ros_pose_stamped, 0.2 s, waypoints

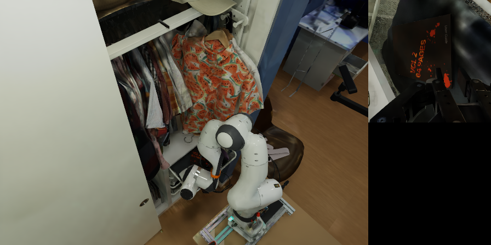R 363 5 -36, 38 -61 -70, -49 51 -71, 27. Camera -71 483 1409, 45 -37 -81, -64 -77 0
pose: {position: {x: 0.3632, y: 0.0045, z: -0.0358}, orientation: {x: -0.319, y: 0.864, z: -0.381, w: 0.081}}
gripper: {position: 0.0268}

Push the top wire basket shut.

pose: {position: {x: 0.3179, y: 0.0093, z: -0.0257}, orientation: {x: -0.407, y: 0.835, z: -0.368, w: 0.030}}
gripper: {position: 0.0265}
